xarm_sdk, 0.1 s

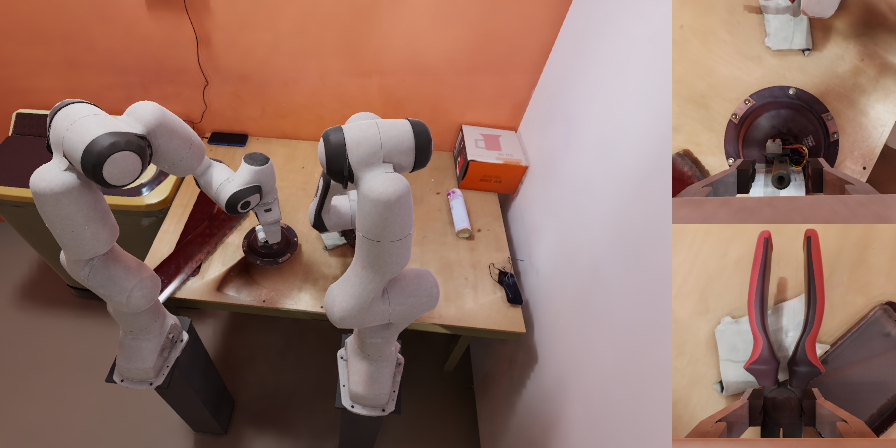R 404 -209 54, 2 -1 -100, 33 -94 1, 28. L 337 39 126, 0 0 -100, -90 -45 0, 44. Camera -473 -244 1138, 64 5 -76, 10 -99 1
right.set_servo_cartesian([404.0, -208.9, 54.2, 179.3, -0.9, 19.3])
right.set_gripper_position(309)
left.set_servo_cartesian([337.4, 39.4, 126.1, 179.9, 0.3, -63.6])
left.set_gripper_position(481)

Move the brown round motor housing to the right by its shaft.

right.set_servo_cartesian([403.4, -233.4, 53.3, 178.7, -1.8, 4.3])
right.set_gripper_position(0)
left.set_servo_cartesian([337.3, 39.4, 122.2, 180.3, 0.1, -63.1])
left.set_gripper_position(0)
